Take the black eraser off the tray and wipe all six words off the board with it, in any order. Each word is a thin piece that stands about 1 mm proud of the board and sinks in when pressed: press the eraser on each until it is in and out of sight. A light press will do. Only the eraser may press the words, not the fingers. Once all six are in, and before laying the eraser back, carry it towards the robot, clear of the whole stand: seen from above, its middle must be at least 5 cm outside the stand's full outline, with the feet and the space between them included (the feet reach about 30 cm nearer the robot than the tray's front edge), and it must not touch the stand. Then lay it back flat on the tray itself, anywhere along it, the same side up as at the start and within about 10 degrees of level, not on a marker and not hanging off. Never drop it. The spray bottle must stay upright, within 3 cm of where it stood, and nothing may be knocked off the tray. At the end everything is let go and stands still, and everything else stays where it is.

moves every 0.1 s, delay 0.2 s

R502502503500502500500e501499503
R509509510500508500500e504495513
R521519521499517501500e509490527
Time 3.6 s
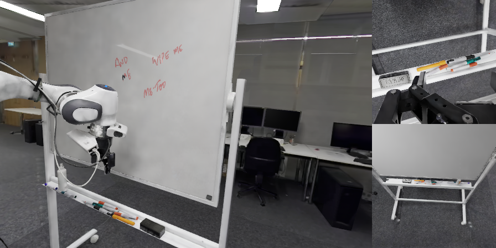C510 R420582427484597520418476552088e346510331

R534533534499527502500e516486544
R547548542498537502500e524483561
R558564544497544503500e531484575
R566577542497550504500e539488585
R571588534497554504500e547496589
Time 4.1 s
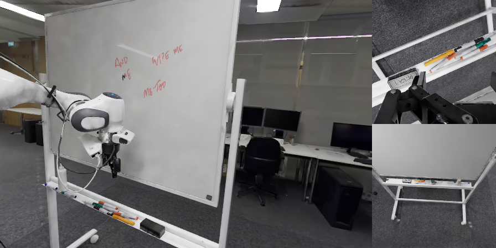C510 R431593437489596524440474575088e352507343

R573596524497557504500e554504588
R571599514497557504500e558513583
R565597504497555503500e559520575
R558591497498551502500e557525565
R549579492498545501500e550527554
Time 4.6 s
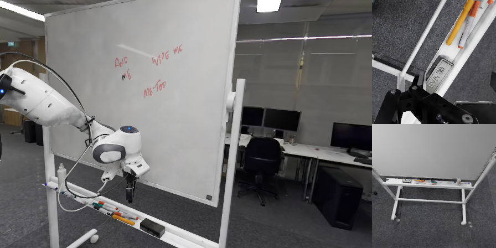C510 R452625444500597524496476597088e366507368

R539563491499536500500e541525541
R528541494500526500500e529519527
R519520500501516499500e517511514
R512505505502509499500
R508497507502505499500
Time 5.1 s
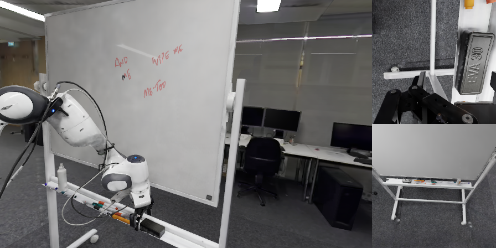C510 R465653439509598518543481588088e381515386

R506495506502504499500
R506496505502503499500
R505497504502503499500
R504497503
R502498502
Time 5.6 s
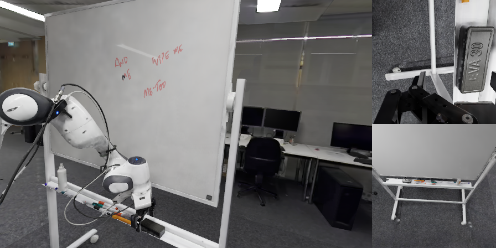C510 R467653440510598518545479587088e383516387

hold
hold
hold
hold
hold
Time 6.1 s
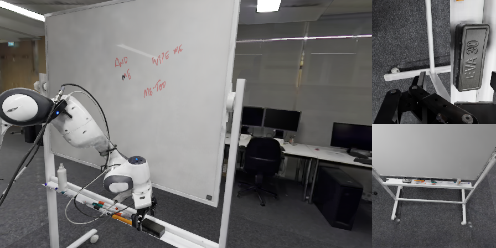C510 R467652441511598519547478586088e383516387

R502503504500499500481
R505507510500499500481
R508510514500499500483
R510513517499499500493
R512515517
R512516518
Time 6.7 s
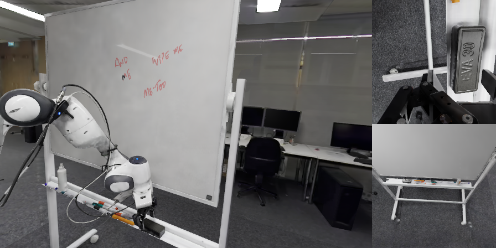C510 R468653444510597520546478586069e385517389

R511517518
R511518517
R509519514498500501500
R507519510
R506518507
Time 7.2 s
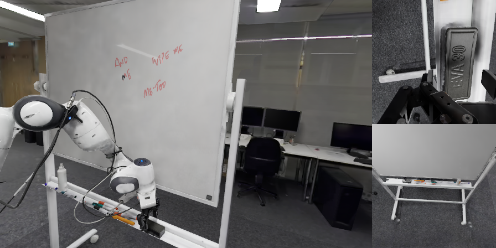C510 R471658449510598519546478586069e388521393

R504513505
R503511504
R502510504
R502511503
R502512503
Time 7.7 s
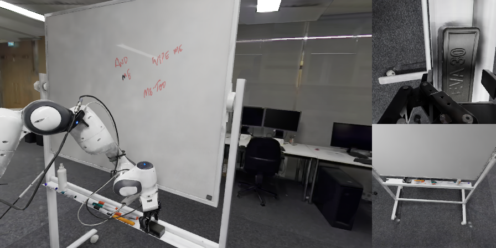C510 R472663451509598518547480586069e391524396

R502511502499499500500
R503508502
R503505501
R503503501
R502502501
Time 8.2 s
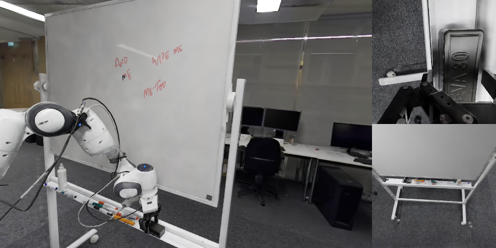C510 R472665451509598517547480586069e392526398

R502502500
R502502500
R501502500
hold
hold
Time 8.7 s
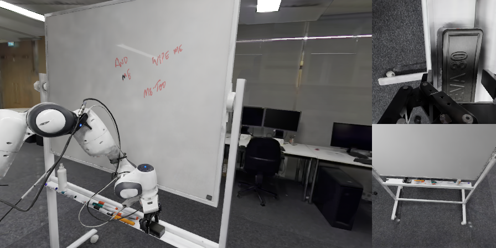C510 R473666451509598517547480586069e393526398

hold
hold
hold
R500499499499499500460
R500499499499499500460
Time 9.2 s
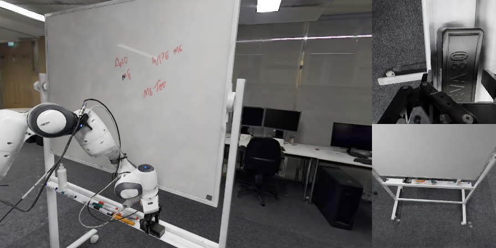C510 R473666451509598517546480586069e393526398

R500499499499500500460
R500500499499500500460
R499500499500500500460
R499500499500500500460
R499500498500500500460
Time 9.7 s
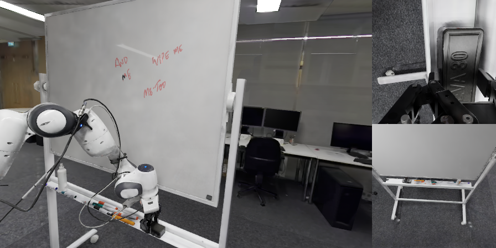C510 R473666452509598517546480587052e393526398

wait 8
R499494499
R499488499
R496465492506499497490
R492443486513499494490
R486426479518498492490
R480417472521498490490
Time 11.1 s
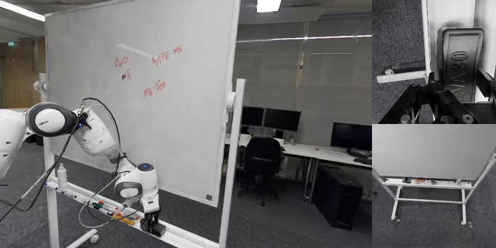C510 R474662450512597520545477586052e390523394

R481436477515498493490
R480435481514498492490
R481433487515498491490
R483424495518498491490
R485417500519498491490
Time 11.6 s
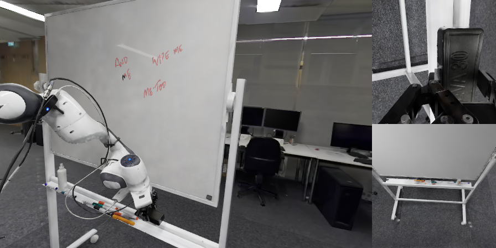C510 R471640443519590539540457581052e379512379

R486412505520498491490
R487411509520499491490
R487412511521499492490
R488413511521499492490
R489414510521499492490
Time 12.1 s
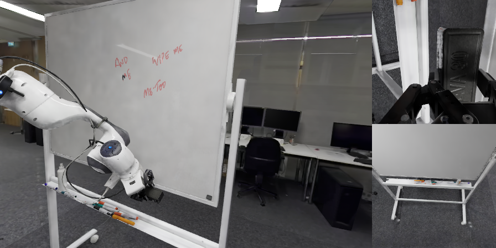C510 R469608444531575559532433567052e360506366

R490414510520499492490
R489414512520498492490
R489414513521498492490
R490413514521498492490
R493412514521498491490
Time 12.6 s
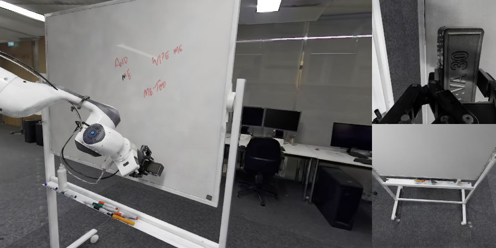C510 R467578446538555574523417550052e346506355

R495411515522498491490
R496410516522498491490
R496410515521498492490
R497410515521498492490
R497409515521498491490
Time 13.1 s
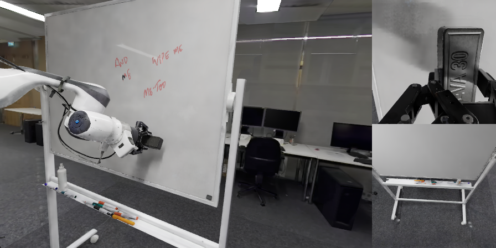C510 R466549449543532585513405529052e338507348

R497409515521498491490
R497410515521498491490
R498410515521498491490
R498409515521498491490
R499409514521499491490
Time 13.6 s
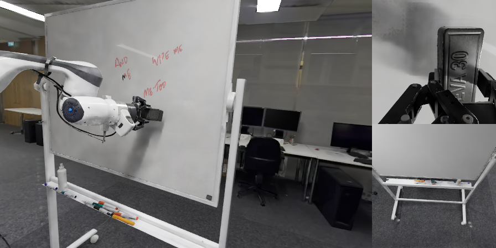C510 R464518453544506589502400506052e335508344

R500433511516499494490
R501458509510499496490
R502478509506498498490
R503487508504498499490
R503489508503498500490
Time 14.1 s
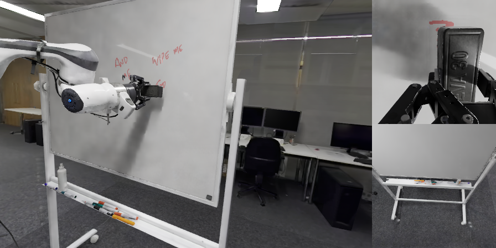C510 R463498455544489589494401490052e336508344

R503488507503498500490
R503490506503499500490
R502493505
R502496503
hold
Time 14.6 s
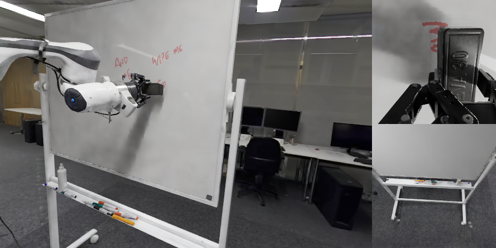C510 R464496456543486589494401488052e337508344

hold
hold
R498501499
R498501499
R498501499
R498501499
R498501499
R498501499
R498501499
R498501499
R498501499
R498501499
R498501499
R498501499
R499501499
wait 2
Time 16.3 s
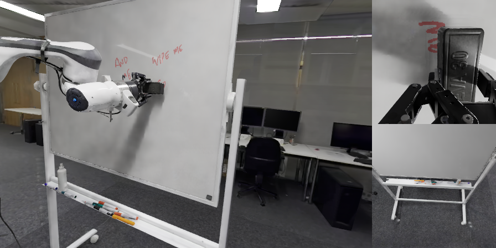C510 R464495457543486589494401487052e338508345

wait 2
R500501503
R499502506
R499502507
R499502509
R500503510
R501503509
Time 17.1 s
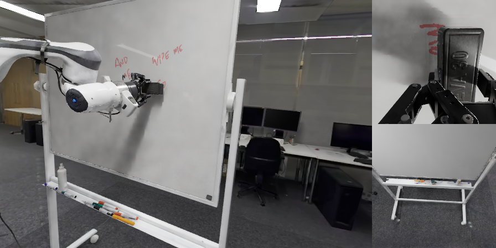C510 R463496457543486589494401487052e337508344

R502504510
R503504511
R504504510
R505503511
R506503512
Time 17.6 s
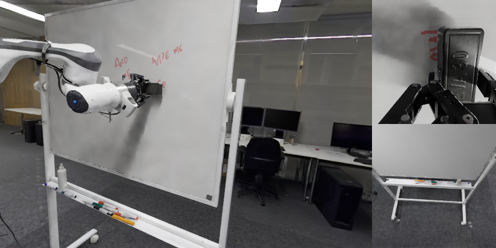C510 R462496460542485590494401486052e338508345

R506502511
R508501512
R510500512
R510498511
R511497512
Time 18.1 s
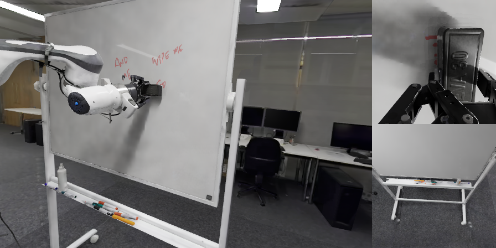C510 R461498462542485590494401486052e338507346

R512497513
R512497512
R513498513
R513498514
R512498513
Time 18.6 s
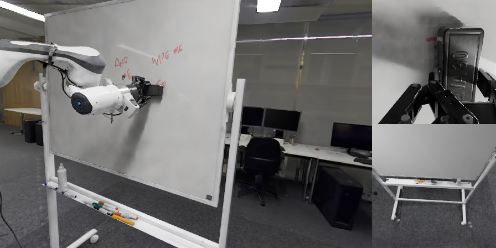C510 R462498464541485590494401486052e339507347

R512498513
R513498514
R500500500500500500490
hold
hold
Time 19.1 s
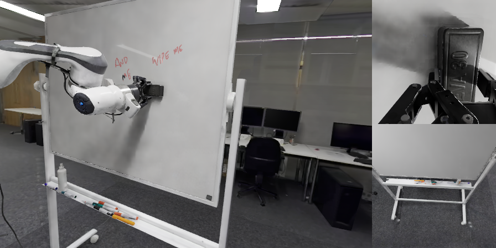C510 R463498465542485590494401486052e340507348

hold
R505499503499501500490
R509498505499502501490
R505502507
R500506509
R496509512
R491513513
R500503509
R511493505
R523480499
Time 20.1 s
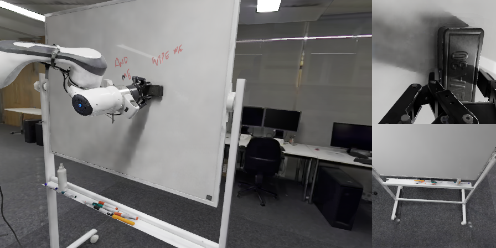C510 R462498466543484589493401485052e340507348

R534468494
R532469489
R524477486
R518468482
R515453478
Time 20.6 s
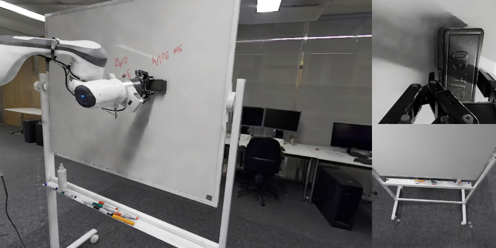C510 R468490462543485589492401487052e342506349

R519436482
R523426488
R527424495
R533425501
R533449509
